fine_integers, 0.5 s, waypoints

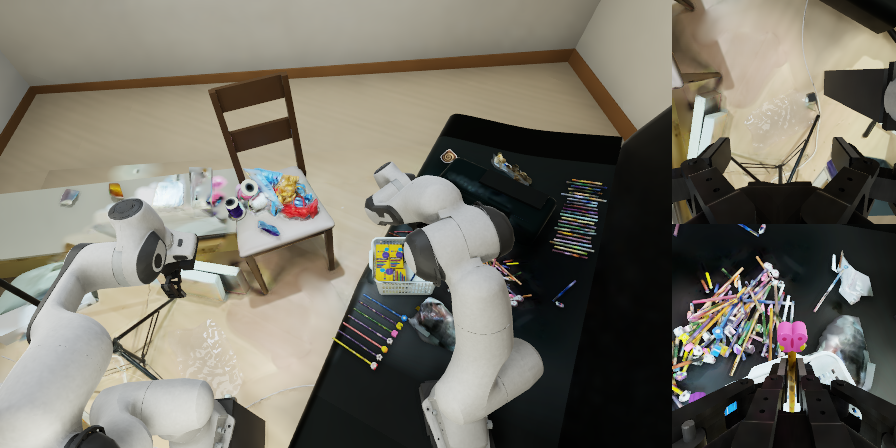R 492 -394 243, -47 -52 -71, -83 53 16, 7. L 327 368 432, -2 -1 -100, -100 1 2, 85. Camera -155 -43 1369, 56 -2 -83, -7 -100 -3
49234,-39449,24283,12145,-20525,2945,667,32661,36826,43156,21918,-22187,-57,8493

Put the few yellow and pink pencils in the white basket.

49557,-37802,14697,12097,-20524,2900,0,32661,36825,43156,21918,-22187,-58,8492
